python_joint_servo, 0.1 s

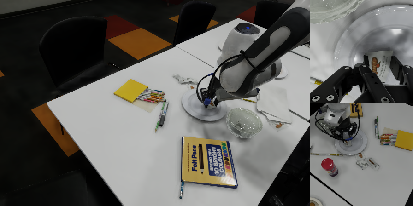R joints 8 35 -10 -125 5 166 21, 568 -36 20, 10 -7 -99, 45 89 -2, 39. Camera 258 536 591, 54 -46 -70, -59 -80 8
arm.servo_j([0.137, 0.618, -0.168, -2.184, 0.082, 2.899, 0.366])
arm.gripper.move(0.039)

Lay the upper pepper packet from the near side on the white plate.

arm.servo_j([0.138, 0.623, -0.169, -2.178, 0.080, 2.893, 0.381])
arm.gripper.move(0.029)
